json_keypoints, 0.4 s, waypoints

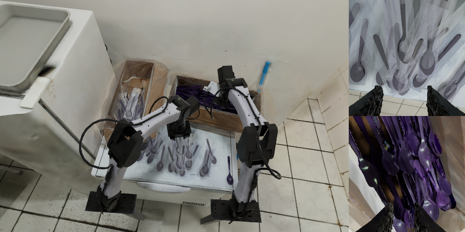R 484 -221 206, 41 -15 -90, 76 -49 43, 23. L 290 -10 147, -8 -5 -100, 20 -98 3, 43. Camera -97 2 984, 52 2 -86, 6 -100 1
{"right": {"points": [435.2, -203.2, 314.1, 468.3, -210.7, 197.0, 500.7, -231.6, 215.3]}, "left": {"points": [299.6, -3.8, 266.8, 296.1, -40.9, 148.4, 283.2, 21.0, 146.3]}}

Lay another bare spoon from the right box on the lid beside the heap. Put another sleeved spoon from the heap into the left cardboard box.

{"right": {"points": [493.7, -196.2, 293.4, 529.8, -208.6, 177.6, 565.1, -223.2, 198.4]}, "left": {"points": [284.1, -38.5, 235.9, 279.2, -78.7, 118.6, 263.5, -17.5, 115.3]}}
